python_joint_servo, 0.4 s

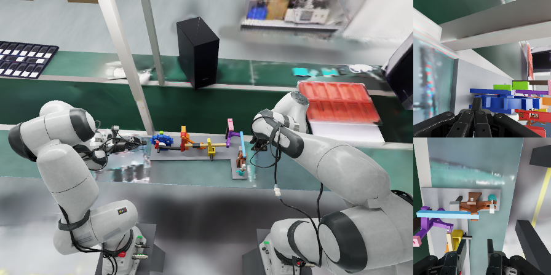R joints 4 -22 9 -149 23 130 82, 400 -211 281, 2 25 -97, -100 -8 -4, 32. L joints 26 33 0 -130 -82 114 81, 504 355 74, 40 -82 -42, 3 -45 89, 0. Camera -132 6 1185, 53 0 -85, 4 -100 2
right.servo_j([0.062, -0.379, 0.153, -2.601, 0.407, 2.260, 1.432])
right.gripper.move(0.032)
left.servo_j([0.455, 0.578, -0.004, -2.275, -1.426, 1.985, 1.417])
left.gripper.move(0.000)

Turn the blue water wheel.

left.servo_j([0.458, 0.566, -0.004, -2.284, -1.424, 1.983, 1.414])
